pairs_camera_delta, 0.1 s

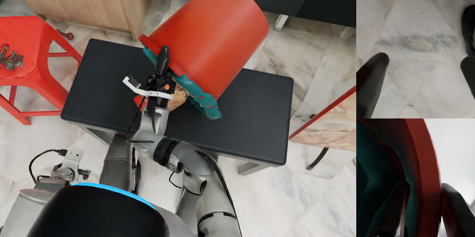R -24 -154 602, 21 -98 3, -29 -9 -95, 25. L -364 179 908, -13 0 99, 95 29 13, 73. Camera 845, 0 -30 -95

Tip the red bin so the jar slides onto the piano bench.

R: position x=+0 y=+3 z=+5 rotation rx=-0.9 ry=+0.4 rz=+0.2 grip=-25 | L: position x=+0 y=+0 z=+0
